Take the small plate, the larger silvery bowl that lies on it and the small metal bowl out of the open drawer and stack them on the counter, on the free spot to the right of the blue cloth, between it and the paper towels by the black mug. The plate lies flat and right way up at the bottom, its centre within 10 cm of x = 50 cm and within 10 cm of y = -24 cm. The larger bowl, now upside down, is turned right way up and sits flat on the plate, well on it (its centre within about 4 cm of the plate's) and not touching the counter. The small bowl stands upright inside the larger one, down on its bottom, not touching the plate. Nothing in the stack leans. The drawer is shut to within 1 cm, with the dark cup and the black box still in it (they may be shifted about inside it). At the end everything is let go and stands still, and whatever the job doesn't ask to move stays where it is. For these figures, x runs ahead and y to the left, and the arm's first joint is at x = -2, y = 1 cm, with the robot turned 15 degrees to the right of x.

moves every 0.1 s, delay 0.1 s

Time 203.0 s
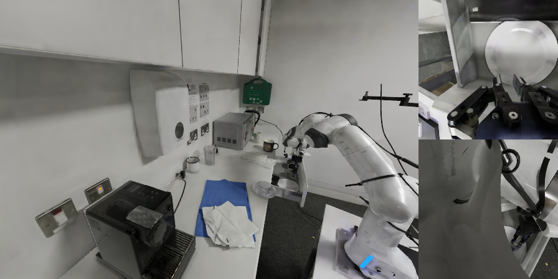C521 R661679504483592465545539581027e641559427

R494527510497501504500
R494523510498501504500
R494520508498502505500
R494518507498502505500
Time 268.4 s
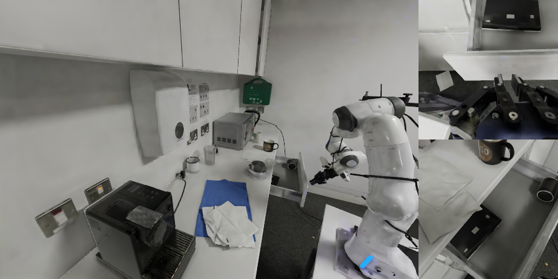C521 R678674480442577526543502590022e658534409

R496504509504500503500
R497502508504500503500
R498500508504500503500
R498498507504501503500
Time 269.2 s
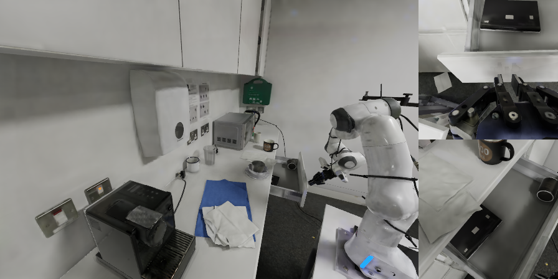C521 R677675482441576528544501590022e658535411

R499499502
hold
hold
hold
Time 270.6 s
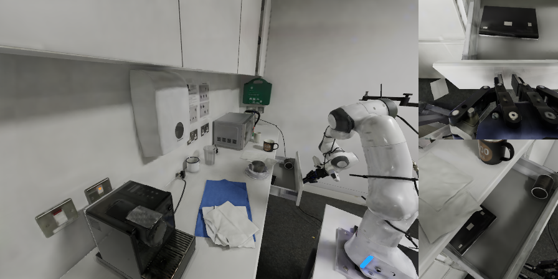C521 R666675488439574530543499590022e655536411

R450499522
R450499523
R454500521
R453500521
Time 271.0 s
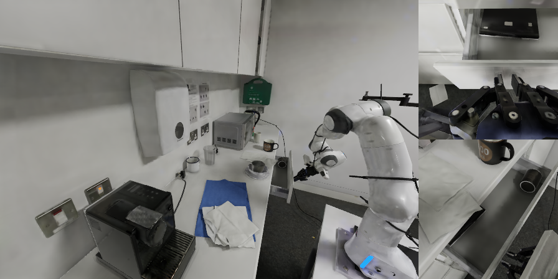C521 R653675494439574529543499590022e650537411

R452500522
R455500521
R454500521
R455500521
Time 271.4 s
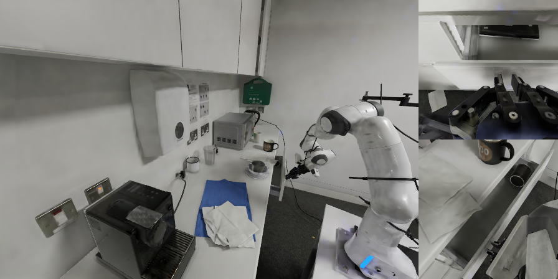C521 R641675500439574529543499590022e646538412

R458500520
R466500516
R471500514e491504501
R476500512
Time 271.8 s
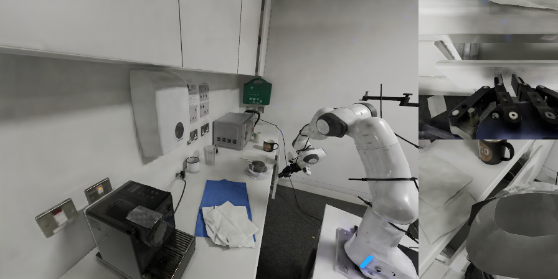C521 R631675505439574529542500591022e642540412

R480500511
R483500510
R487500508
R488500507
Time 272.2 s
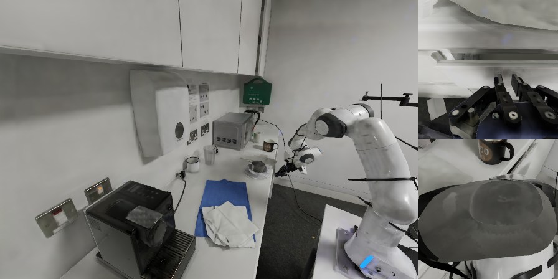C521 R626675507439574528542500591022e641541413

R488500507
R487500508
R486500508
R487500508
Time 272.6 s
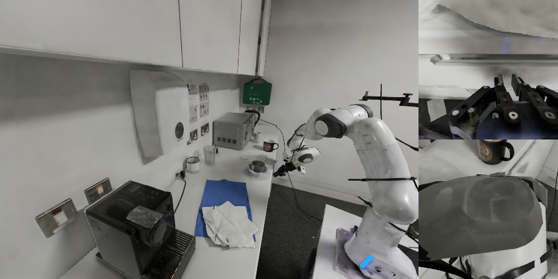C521 R624675508439574528542500591022e640541413

R489500507
R491500506
R493500505
R494500505500503499500
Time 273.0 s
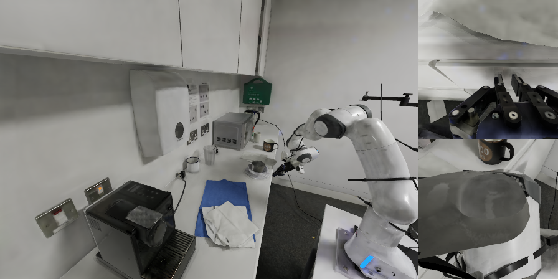C521 R622675509439574528542500591022e639542413

R495500504
R496500503
R497499502
hold
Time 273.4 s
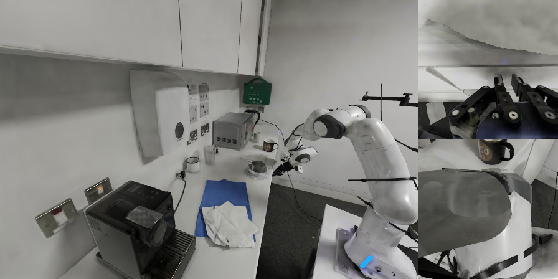C521 R621675510440574530544500590022e638542413

hold
hold
R514485494500500500533
R527472487500500500533
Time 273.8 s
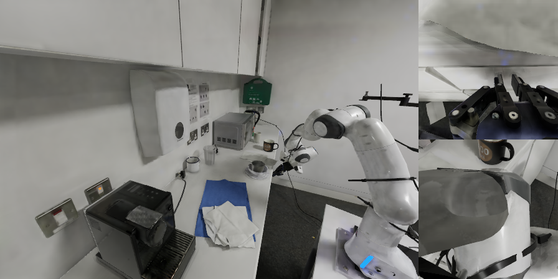C521 R621675510440574530544500590023e639542412

R540458480500500500540
R550449471499499500540
R539459469499499501540
R524472470498498502537
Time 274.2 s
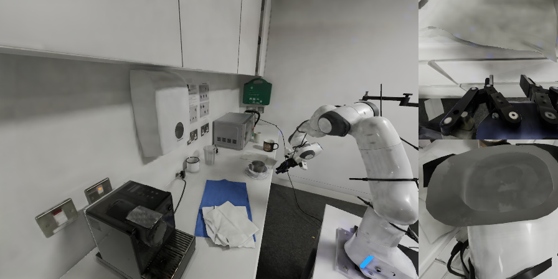C521 R630667511442575532546498589055e642538409

R511486472498497502528
R506496475497497502519
R505500477497497501510
R506500479497497501500
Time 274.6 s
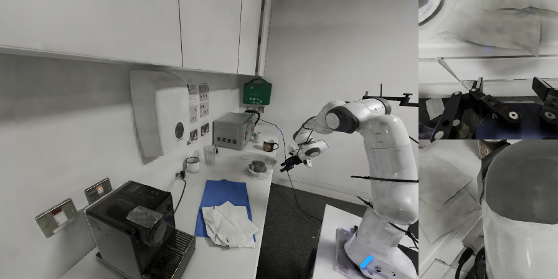C521 R633662508441574532546498589087e646533405

R506497483
R505495490
R503494495
R501496499
